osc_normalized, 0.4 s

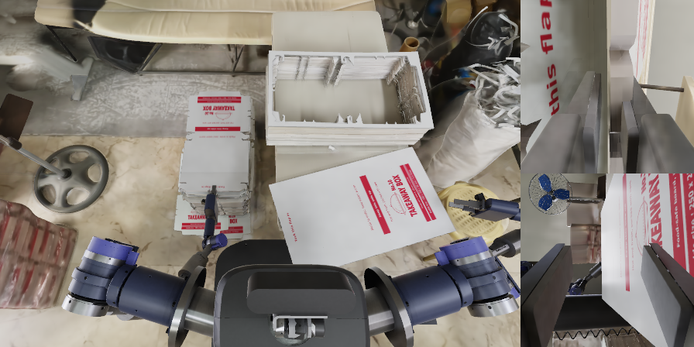R 309 -683 102, 25 96 -15, 4 -17 -99, 37. L 486 300 -237, 96 0 -27, 27 -1 96, 8. Camera -11 58 1212, 37 0 -93, 0 -100 -1

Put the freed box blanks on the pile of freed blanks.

[0.000, 0.000, 0.000, 0.000, 0.000, 0.000, 0.19, 0.002, -0.005, -0.009, 0.000, -0.014, 0.006, 1.00]
